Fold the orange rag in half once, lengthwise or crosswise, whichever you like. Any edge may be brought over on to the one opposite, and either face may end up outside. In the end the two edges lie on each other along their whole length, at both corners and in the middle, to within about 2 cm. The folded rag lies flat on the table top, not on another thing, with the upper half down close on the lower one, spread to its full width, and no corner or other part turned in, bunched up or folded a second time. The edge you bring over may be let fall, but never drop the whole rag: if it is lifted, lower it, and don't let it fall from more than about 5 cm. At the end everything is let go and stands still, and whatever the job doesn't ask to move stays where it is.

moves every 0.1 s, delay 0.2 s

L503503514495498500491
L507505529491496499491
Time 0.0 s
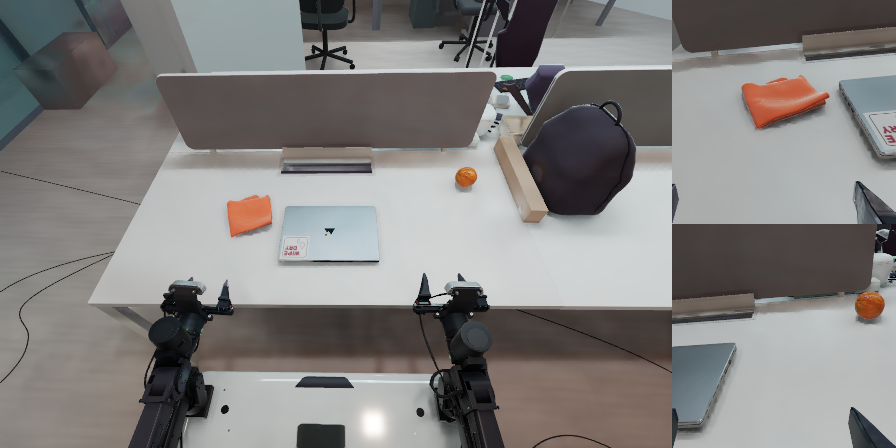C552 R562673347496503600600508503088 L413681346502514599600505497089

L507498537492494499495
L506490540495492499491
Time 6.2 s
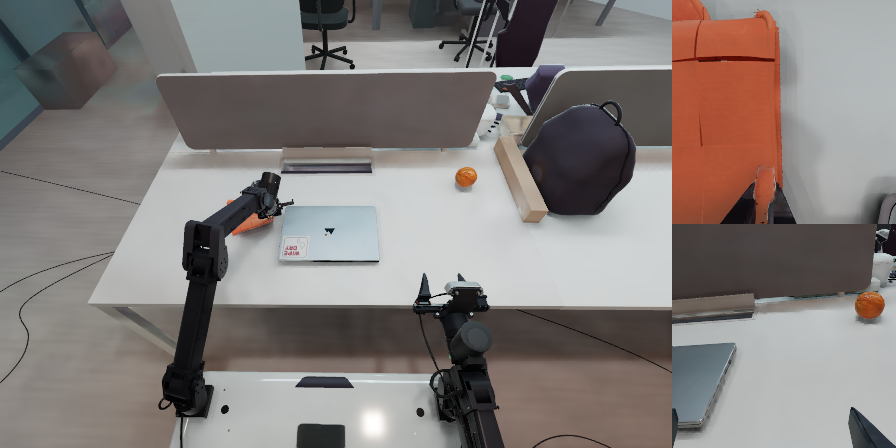C552 R562673347496503600600508503088 L435714431482584552596502529009

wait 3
L499487499500500497491
L499473499501500493491
L498455501503499490491
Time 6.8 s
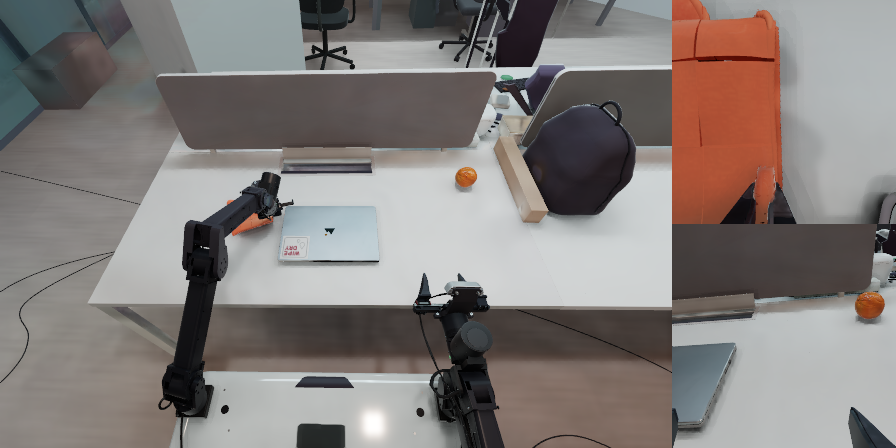C552 R562673347496503600600508503088 L434714430483584551596502529009

L497439507507498490491
L495428512511498490491
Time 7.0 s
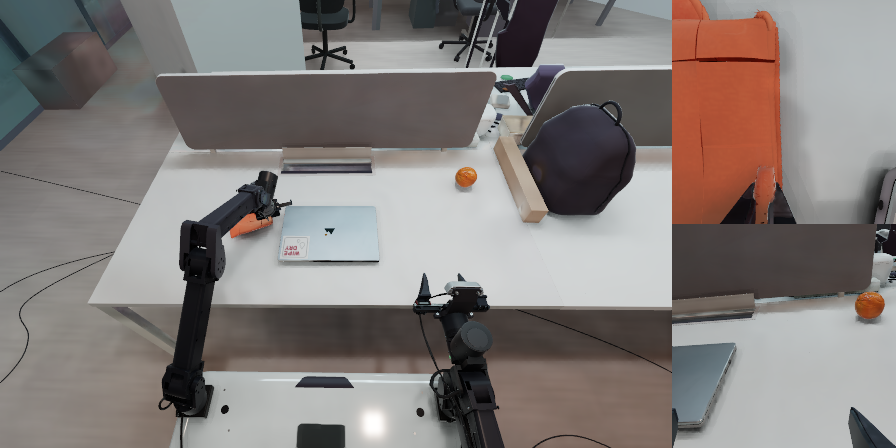C552 R562673347496503600600508503088 L434712427488588545596498528009

L493427513512499490491
L486442510511499490491
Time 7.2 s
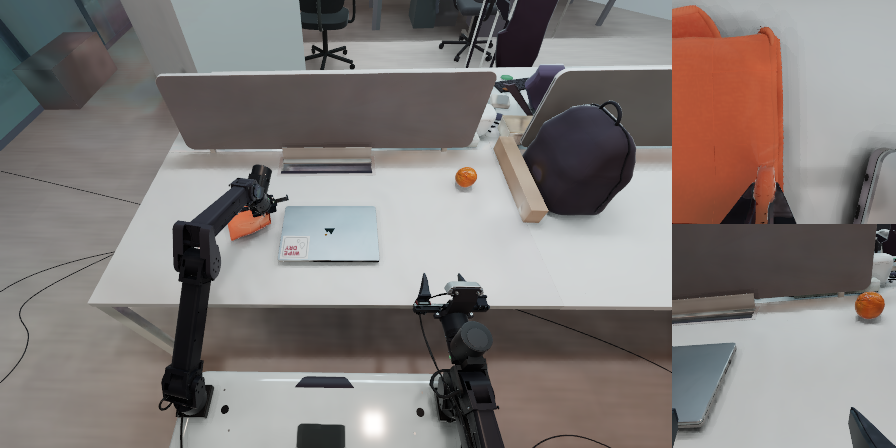C552 R562673347496503600600508503088 L433702427493588547595492529009

L481453507511499491491
L474474505511499491491
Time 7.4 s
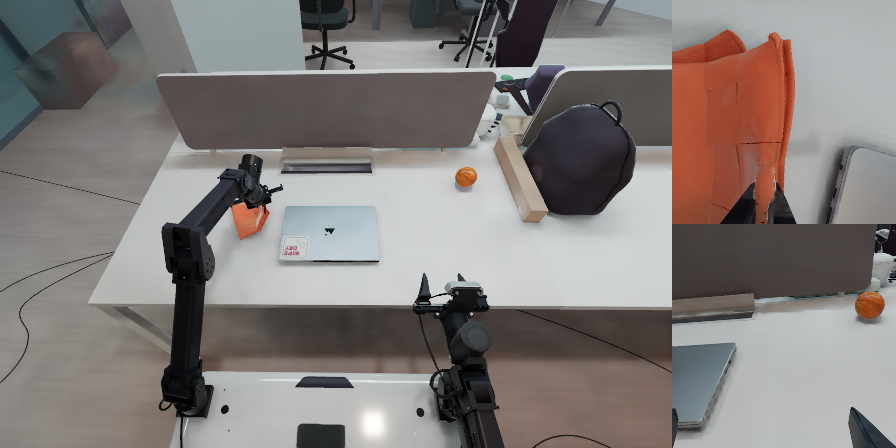C552 R562673347496503600600508503088 L432695427498588548595486529009

L471489506512499492491
L479490511512499495491
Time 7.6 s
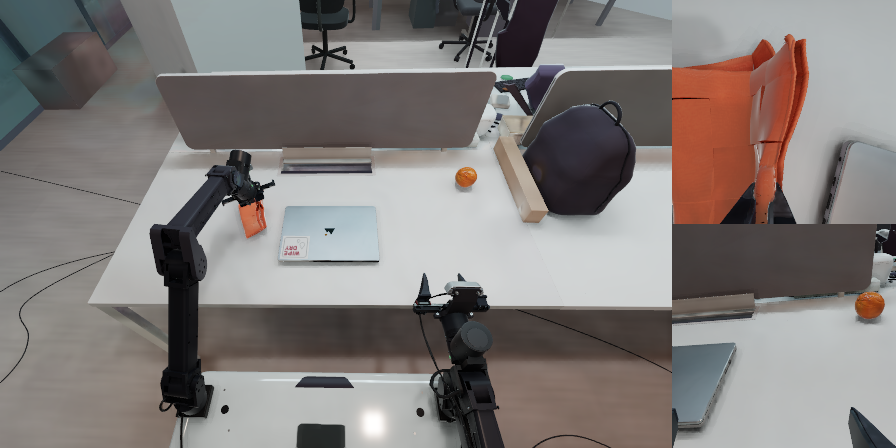C552 R562673347496503600600508503088 L426692424504587549593479530009

L479491513512500495491
L477492511513500495491
